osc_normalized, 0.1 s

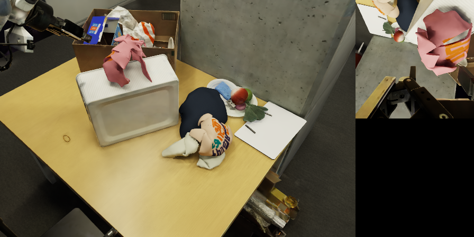R 584 459 514, 68 -16 -71, -4 97 -25, 62. Camera 223 -261 950, 51 47 -72, 68 -73 0

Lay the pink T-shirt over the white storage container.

done
